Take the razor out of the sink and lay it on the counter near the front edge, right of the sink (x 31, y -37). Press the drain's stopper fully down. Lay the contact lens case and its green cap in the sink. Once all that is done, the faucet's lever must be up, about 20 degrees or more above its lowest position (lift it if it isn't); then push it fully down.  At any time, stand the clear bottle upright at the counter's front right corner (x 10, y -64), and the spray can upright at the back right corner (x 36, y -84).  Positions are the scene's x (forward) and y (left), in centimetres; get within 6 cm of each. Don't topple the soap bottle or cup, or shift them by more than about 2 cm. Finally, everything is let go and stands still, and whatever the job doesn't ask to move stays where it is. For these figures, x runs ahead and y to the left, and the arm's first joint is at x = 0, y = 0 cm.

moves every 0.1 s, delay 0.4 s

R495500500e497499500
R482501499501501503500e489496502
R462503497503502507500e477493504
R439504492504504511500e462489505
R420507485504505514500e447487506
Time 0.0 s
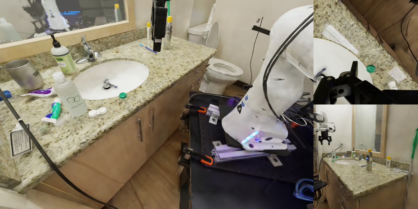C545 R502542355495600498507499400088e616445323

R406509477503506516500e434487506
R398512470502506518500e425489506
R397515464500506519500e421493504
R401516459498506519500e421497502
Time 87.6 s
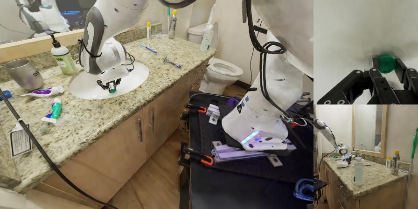C545 R438627402494600508418500443031e515492338

R504471496
R504450495
R506433496501499500500
R504423499504497503460
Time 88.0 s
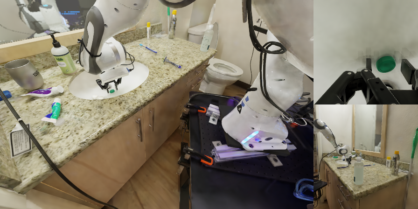C545 R438627402494599508418500443051e515492338

R502419503507496505460
R500421507511494507460
R496423511514492509464
R491426515516490512474
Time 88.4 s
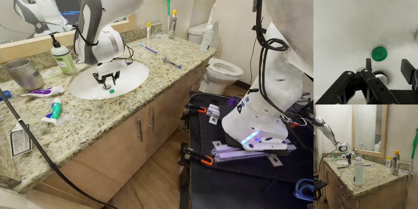C545 R437614401492599508418498443048e519484336

R487427517518489514484
R483430520519489515494
R480431522520488516500
R477433523520488516500e521481503
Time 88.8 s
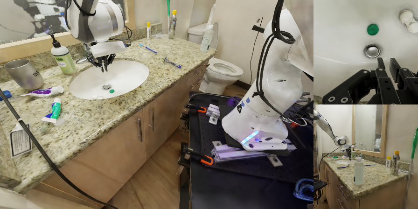C545 R434590403483597515421496439011e527470332

R475435524521487516500
R470438527520488515500
R465442530519488515500
R469459527514491510500
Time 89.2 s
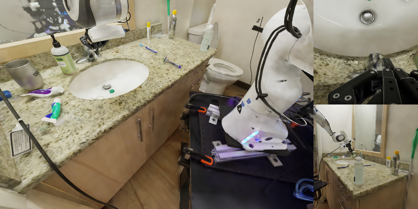C545 R428569409466590528428495431000e534462330

R473475523510494506500
R477487518507496503500
R478493515505497502500
R478497514505498502500
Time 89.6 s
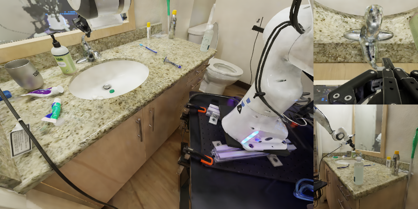C545 R421552416450578538436497423000e538459332

R479499514505498501500
R479500515505498501500
R480501514505498501500
R482501512504498500500
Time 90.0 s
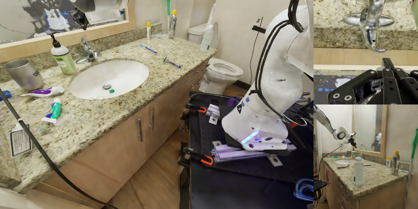C545 R417547419446575539438497421000e538460335

R484502510504498500500
R486502509504498500500
R487502507503498500500
R488502507503499500500
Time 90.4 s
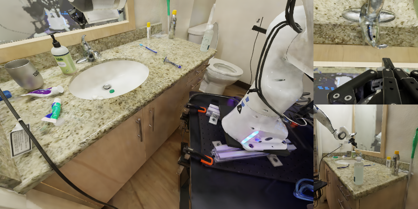C545 R415547421446574540439497421000e537461336

R488501507503499500500
R490502507503499500500
R492502505
R496501504
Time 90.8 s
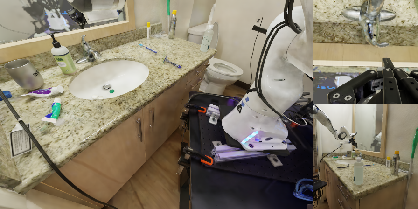C545 R414547422445574540439498421000e536461336

R498500502
hold
R501498499
R501498498
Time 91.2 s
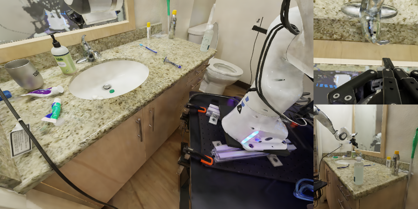C545 R412547423445573541440499420000e534464337

R502498498
R502498498
R502499498
R502499498
R502500498
R502500498
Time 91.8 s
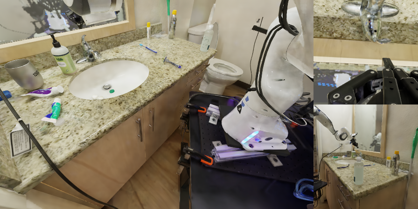C545 R411547424445572542440500420000e533464337

R499510502
R495520505
R497525504
R499528504
R502524500
R505520496
R508517494
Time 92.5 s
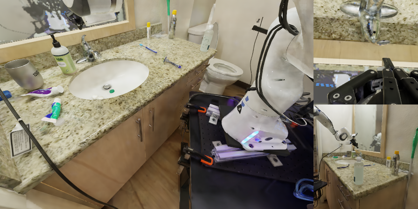C545 R411549424445573541440499420000e533465338

R511517492
R511516493
R512518492
R513517492
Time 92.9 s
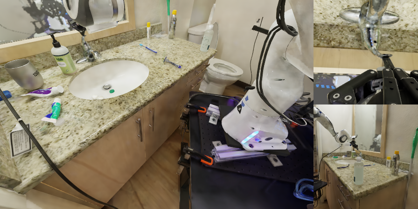C545 R411554424444572542440500420000e532467339

R513516493
R512513494
R511513495
R511512495
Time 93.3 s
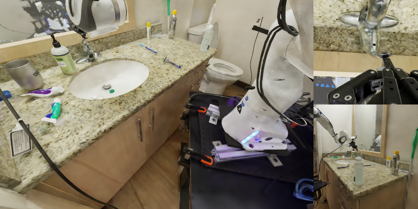C545 R412557422444571542440500420000e531467339

R512513495
R512514495
R511512497
R509509498
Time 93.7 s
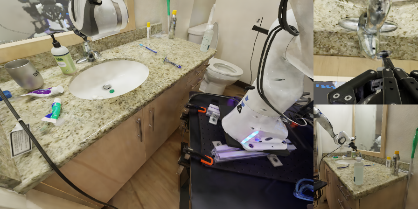C545 R413559421444571542440500420000e531467339

R508506499
R507505500
R507505500
R507505500
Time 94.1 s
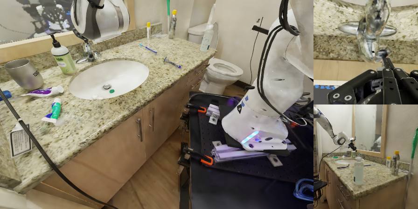C545 R414562419444571542440500420000e531467339

R507505500
R507505500
R506505500
R505505500
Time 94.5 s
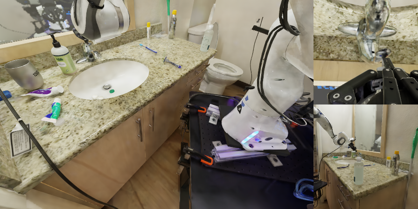C545 R415562419444571542440500420000e532467339

R503505500
R502505500
R501505499
R501505499
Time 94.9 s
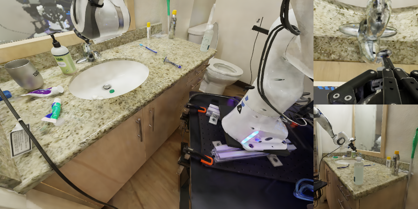C545 R416562419444571542440500420000e532466339

R501505499
R501505499
R501505499
R501505499
R501505499
R501505499
R501505499
R504492497
R507479494
R516461485500500499540
R523442477500500500540
R522434473500500501540
R522435471499500502540
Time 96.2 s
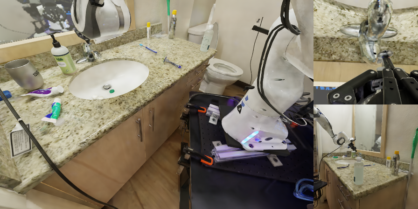C545 R417562419444572542440500420000e533465338

R515451478499500503540
R508467487499501503540
R502479494500501503540
R497483499501501503536
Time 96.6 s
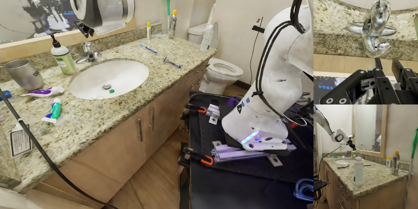C545 R423552415447573542440502420028e539459332

R493483500501501503526
R490480500501501504517
R490481500501501504507
R491484501501501503500
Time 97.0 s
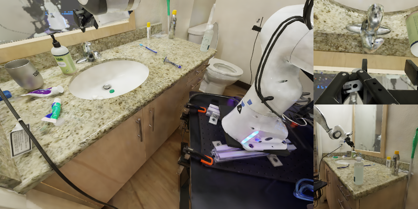C545 R428546411447574540440501420066e546453328

R494490502
R496496502
R498500501
R499502501
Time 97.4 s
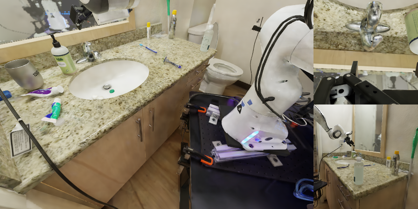C545 R427543410446573541440500420088e547453328

R499502501
R499502502
R499502502
R499502502
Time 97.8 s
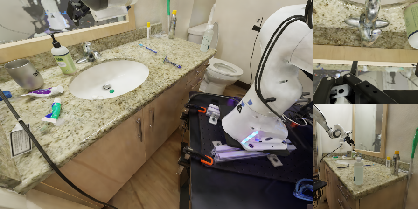C545 R426541411445572541440500420088e547452328

R499502502
R499502501
R499501501
hold
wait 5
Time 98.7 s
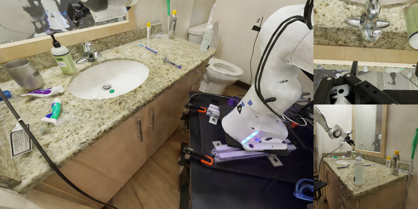C545 R426542411445572542439500420088e546453328

hold
hold
hold
hold
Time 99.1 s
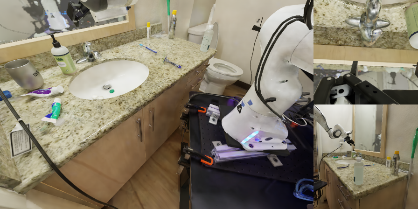C545 R426541411445572542439500420088e546453328

hold
hold
hold
hold
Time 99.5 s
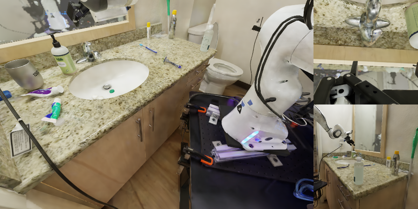C545 R426541411445572542439500420088e546453328

hold
hold
hold
hold
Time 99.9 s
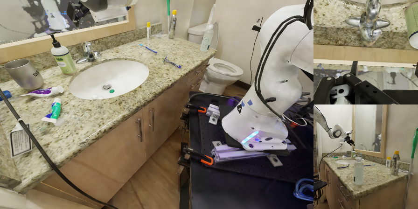C545 R426541411445572542439500420088e546453328

done
